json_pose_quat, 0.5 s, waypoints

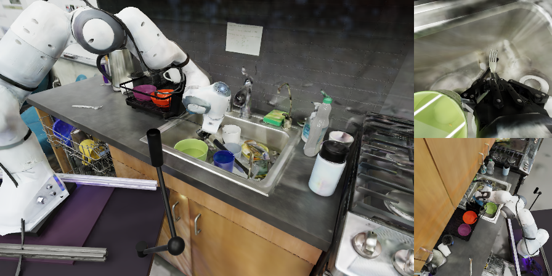R 530 425 51, -20 44 -88, 81 58 10, 8. Camera 594 -501 644, -5 84 -54, 100 7 1
{"arm": {"position": [0.530, 0.425, 0.051], "rotation": [0.194, -0.431, -0.868, -0.154], "gripper": 0.008}}

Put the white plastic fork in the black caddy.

{"arm": {"position": [0.522, 0.368, 0.152], "rotation": [0.057, -0.194, -0.966, -0.159], "gripper": 0.000}}
